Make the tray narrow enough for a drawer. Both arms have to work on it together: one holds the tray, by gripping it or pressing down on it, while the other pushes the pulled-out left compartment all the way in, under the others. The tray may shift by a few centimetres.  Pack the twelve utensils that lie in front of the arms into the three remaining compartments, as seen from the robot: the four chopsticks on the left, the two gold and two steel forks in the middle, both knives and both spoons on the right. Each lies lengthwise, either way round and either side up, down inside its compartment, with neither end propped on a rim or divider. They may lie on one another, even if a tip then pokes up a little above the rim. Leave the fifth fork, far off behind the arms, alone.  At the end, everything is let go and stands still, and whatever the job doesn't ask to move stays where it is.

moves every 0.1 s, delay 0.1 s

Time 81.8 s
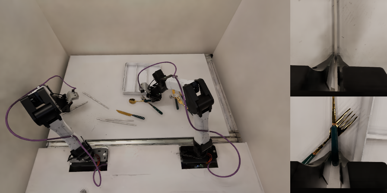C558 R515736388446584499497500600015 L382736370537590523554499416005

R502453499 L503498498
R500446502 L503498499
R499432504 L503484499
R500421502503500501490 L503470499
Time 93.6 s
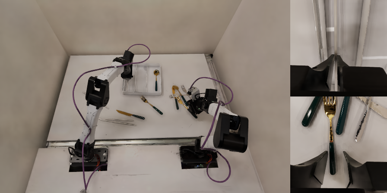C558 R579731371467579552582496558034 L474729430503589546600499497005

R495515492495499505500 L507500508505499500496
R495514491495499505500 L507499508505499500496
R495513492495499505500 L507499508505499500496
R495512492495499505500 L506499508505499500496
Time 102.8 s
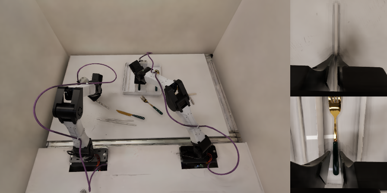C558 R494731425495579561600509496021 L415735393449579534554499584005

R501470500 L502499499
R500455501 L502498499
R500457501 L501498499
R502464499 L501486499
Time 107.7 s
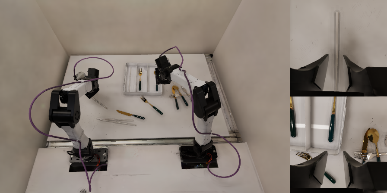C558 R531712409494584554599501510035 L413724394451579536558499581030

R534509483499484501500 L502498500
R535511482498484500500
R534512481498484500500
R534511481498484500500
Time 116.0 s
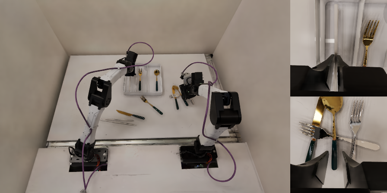C558 R570730394478585549592500540030 L478727438497580560600501503005

R500518495 L513511498500505497496
R501517495 L513509498500505497496
R501515494 L513505499500505497496
R501513494 L513504498500505498496
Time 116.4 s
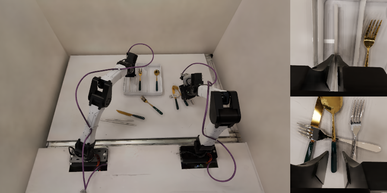C558 R570732394478584549592500540030 L478729438497579561600501503005

R500512494 L513503497500505498496
R500512493 L513502497500505498496
R500512493 L512502497500505498496
R500511493 L512502497500505498496
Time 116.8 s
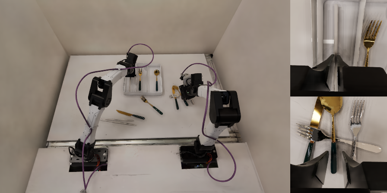C558 R570733394478584549592500540030 L478730439498579561600500503005

R500506497 L511501497499504498496
L509500497499503498496
L505499499
L501498501
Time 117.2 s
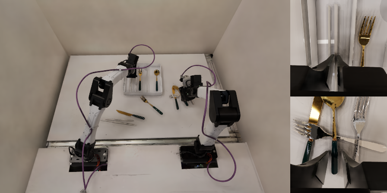C558 R570735393478585548592501540030 L481731438501580560600499499005

L499498502
L499498502
L498498502
L498497502
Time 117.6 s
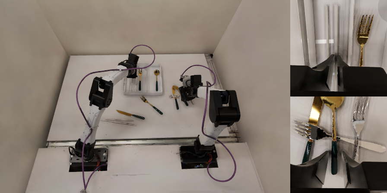C558 R570735393479585548592501540030 L481731437502580560600498498005

L498497502
L498496502
L499496502
L498497502
L498498501
L498501499
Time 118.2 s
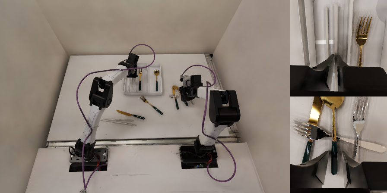C558 R570735393479585548592501540030 L482730438503579561600498498005

L498501499
L498501499
R500500499499501500470 L498499499500500501514
R500501499499501500470 L499498499500500501508
R500501499499500500481 L499491499500500501506
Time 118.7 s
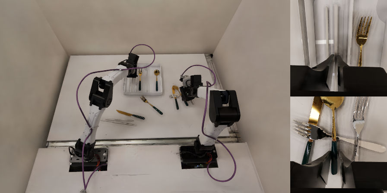C558 R570735393479585548592501540016 L482730438503580561600498498011

R500501499499501500488 L499485499
R500498499499500500488 L499470500
R500495499500500500488 L499458500
R500494499 L498459500
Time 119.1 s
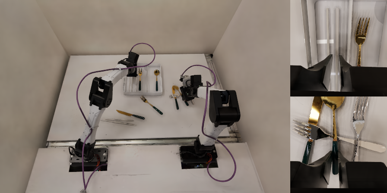C558 R570735393479585548592501540013 L482728438502580560600498498013

R500478499 L497462498
R500462499 L496469494
R499447500 L495481492498500502500
R498437505 L495492492498501502500
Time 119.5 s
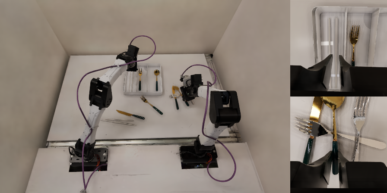C558 R570732392479587546592501540013 L482714440503578563600497498013

R498441506503501501490 L494502491497501502500
R491448506501503501490 L494502485498506502500
R485454506499505501490 L494500477499510501500
R483461506499505501490 L496494478500511500500
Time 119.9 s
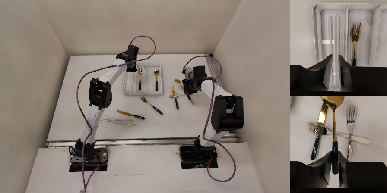C558 R570717395480585548592501538013 L481717437502581559600500497013

R474469512500507501490 L500478477506517496500
R470479516500510501490 L503468477510522493500
R464487522500513501490 L501472465509528494500
R461492527500514501490 L501472466510530493500
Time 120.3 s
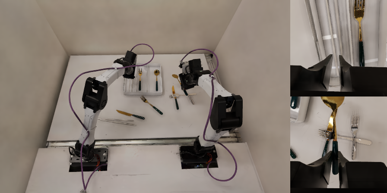C558 R562708398481586548594501534013 L479720425510584553598500482013

R463494528501516501490 L502476467510531493500
R464493529502517500490 L501481465509532493500
R464492530503517500490 L502484462508532494500
R464491530503517501490 L501485460507533494500
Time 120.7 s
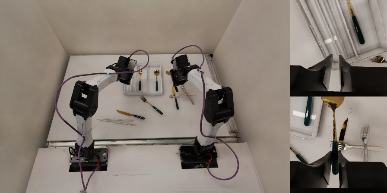C558 R549709405487587548597501523013 L477717412526582551590497457013

R464491530503517501490 L502485459507533494500
R464492529502517501490 L501486457507533494500
R464492528502516500490 L500488455507533494500
R464492527502516500490 L500490453506534494500
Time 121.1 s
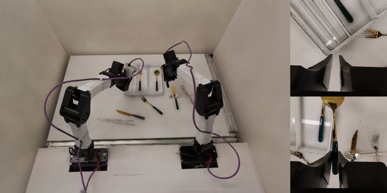C558 R537709414493586550599502511013 L475715399542580542575496434013

R466494524501513499490 L500491452506534494500
R468494522501511499490 L500493451505534495500
R477499516501508499490 L498496446503534496500
R484504510501506499490 L497498443501534496500
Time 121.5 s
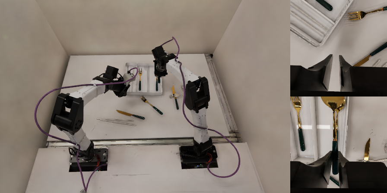C558 R526708421497586551600502502013 L474713389554577534556498417013

R494508503501504499490 L495500440500534496500
R497508503502503499490 L494501438499534496500
R498508504503502499490 L494501436499534496500
R498512504503502499490 L495501436498534496500
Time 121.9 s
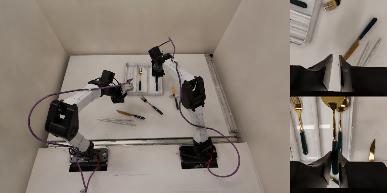C558 R523712423500587550600502498013 L472712374563576517526500404013

R497518504503501499490 L494507435498532495500
R496521506504501500490 L494511437497530495500
R496517506504501500490 L495512447496523496500
R495519507504501500490 L498515458497516496500
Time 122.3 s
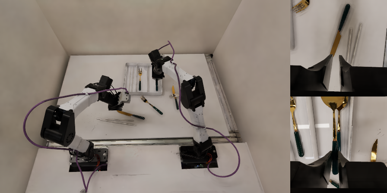C558 R524717422501587549600501498013 L470713362565576502502501400013

R494518508505501501490 L500516467497511495500
R495520508505501500490 L500519469497508495500
R496520507504501500490 L502515477498506495500
R495515508504501500490 L504511482499505494500
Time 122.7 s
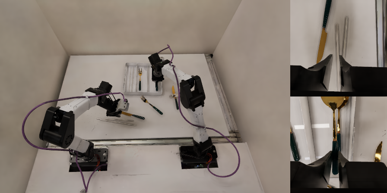C558 R524724422501587549600501497013 L468719353564576492490498401013

R495511507505501500490 L504508485499504494500
R495509507505501500490 L505507485499504494500
R496508506504501500490 L504507485499503495500
R496507506504501500490 L504507486498503495500
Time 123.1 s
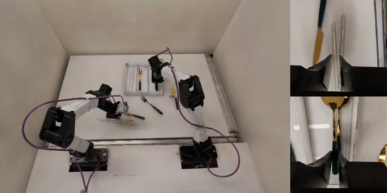C558 R524728422501587549600501497013 L468722351565576491487499401013

R496508505504500500490 L505507487498502495500
R496509504503500500490 L505505488498502495500
R497507503 L505505487498502495500
R496504504 L505503487497502495500
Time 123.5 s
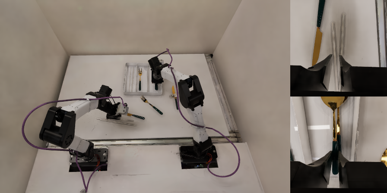C558 R523730423500586550600501497013 L468724351565576492487500401013

R497503503 L505502487497502495500
R497503502 L505501487497502496500
R497503502 L505502486496502496500
R497503502 L504501488497502496500
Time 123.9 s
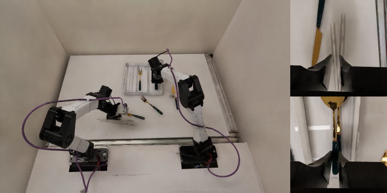C558 R523730423500586551600502497013 L468725350566575491487500401013

R497502502 L504499491498502497500
R498502501 L503498496
L502498498
hold
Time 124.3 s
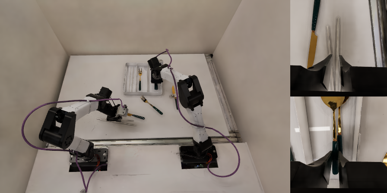C558 R522730424500585552600502497013 L469725348568573489485498401013

hold
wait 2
R500500499500501500514 L500501499
R500498499500500500508 L501501499
R500492499500500500507 L503501498
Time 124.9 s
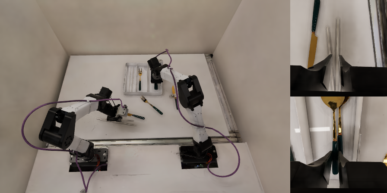C558 R522730424500585552600502497013 L469724348568572489485499401013

R501485499 L504501498500501501500
R501471499 L504501499
R501456499 L502500501
R501451500 L501500503
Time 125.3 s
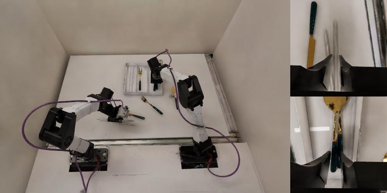C558 R522730423501586552600501497021 L471724346568572487482499402013

R500448501 L500500503
R502451498 L500500503
R503458496 L499500503
R504464497 L499500504
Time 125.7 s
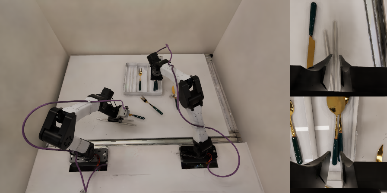C558 R522722424501586551600500497021 L471724346568572486482499402013

R517471489502497501513 L499500503
R529472484504494501513 L499500503
R530471484505494502510 L499501503
R532466490508492504500 L499500502
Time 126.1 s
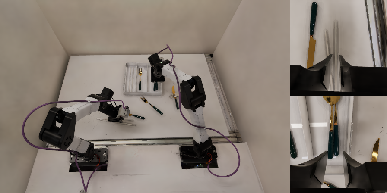C558 R525722420503588548600498499033 L471724346568572487483498401013

R533465497510491505500
R537471492509490505500
R539474489508488504500
R538473490509487505500
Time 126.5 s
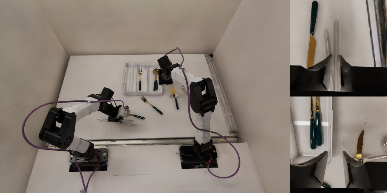C558 R538720412500587549600498504033 L471725347567573488483498401013

R535474490510487504500
R535474490510486504500
R535475489510486504500
R534476489509486504500
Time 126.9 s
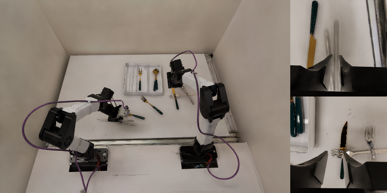C558 R551719406494586551599499512033 L471725347567573488483498401013

R536478488509486504500
R535479487509485503500
R534480486509485503500
R534481486509485503500
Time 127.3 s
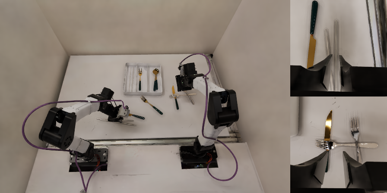C558 R562718401490585552598500519033 L471725347567573488483498401013

R534482486509486503500
R534483486508486503500
R527497488508488502500 L500502501
R520510491507489502500 L500504501
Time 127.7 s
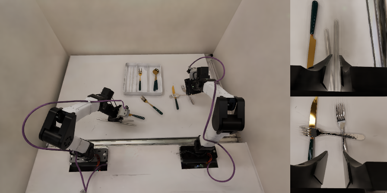C558 R575718395485584553597501526033 L471725347567573488483498401013

R511517493506491502500 L500505501
R505517500507493502500 L500512501
R502514508508494502500 L500518500
R500514511507495502500 L499523498
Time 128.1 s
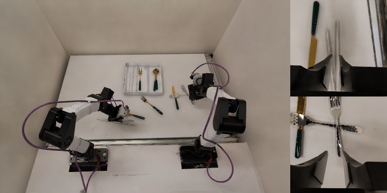C558 R581726390482583553595501531033 L471725348568573489483500401013

R500512510506496502500 L498525495
R500507510506497502500 L498522495
R500503510506497502500 L499519497
R500501509506497503500 L498517496
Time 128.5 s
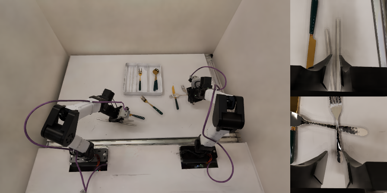C558 R581733390482583553595501532033 L471729348568573489483500401013

R500501508505497503500 L498516495
R500501507505497503500 L497516494
R500501507504497502500 L497516494
R500501506504497502500 L497516493497500501500
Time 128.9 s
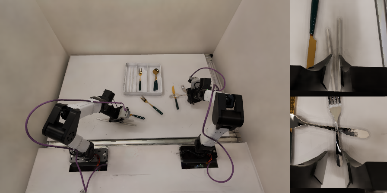C558 R581735391481582554595500532033 L471731349568573489483501401013

R500500505504497502500 L497514493497500501500
R499500502503497503500 L497512493
R499500500501498503500 L497511493
R499500499500498503500 L497511492497500501500
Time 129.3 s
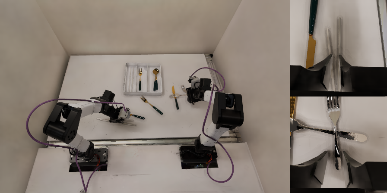C558 R581735393481580557595499533033 L471732349568573490483501401013

R499500498500498502500 L497509493497500501500
R499500498500498502500 L498506495
R499500498500498502500 L497506495
L497506495
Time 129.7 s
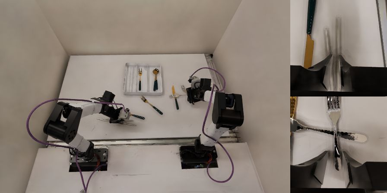C558 R581735393480580557594500533033 L472733348568572489483501401013

L497506495
L497506495
L497506495
L497506495
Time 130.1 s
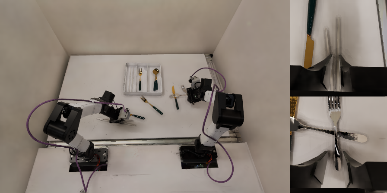C558 R581735393479579557594501534033 L472733348569572489483501401013

L497506495
L497506495
L497506495
R499501499499500500467 L497504495
R500502499499500500467 L497503495
R499502499499500501478 L497499495498500502511
R499502499499500501490 L497494495498500502511
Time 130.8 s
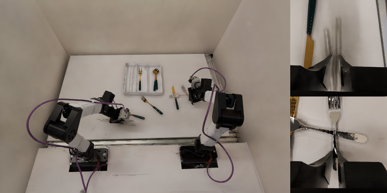C558 R581735393479579557594500535011 L472733348569572489483501401013

R500500499499500500490 L497493494497500502508
R500499499499500500490 L497491494498500502500
R500486499 L499491496
R500473499 L500491498
